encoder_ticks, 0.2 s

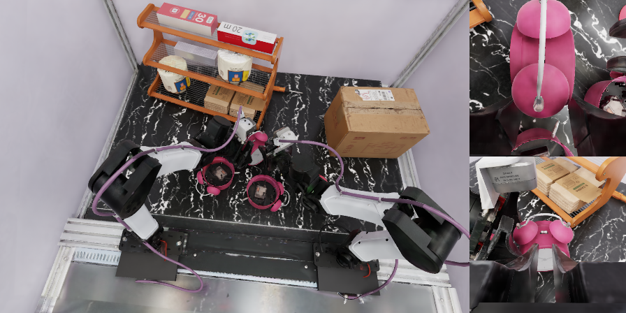R joints 48 83 28 46 14 1, 301 -29 156, 82 55 -15, 56 -83 4, 16. L joints -34 96 46 11 21 2, 311 29 75, 41 -70 -58, -76 -61 20, 57. Camera -114 46 882, 45 2 -89, 7 -100 1
2596,2992,2365,2566,2208,2055,16,1664,3141,2576,2169,2285,2067,57

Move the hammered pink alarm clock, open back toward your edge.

2598,2963,2358,2539,2210,2056,16,1681,3047,2600,2093,2258,2030,17
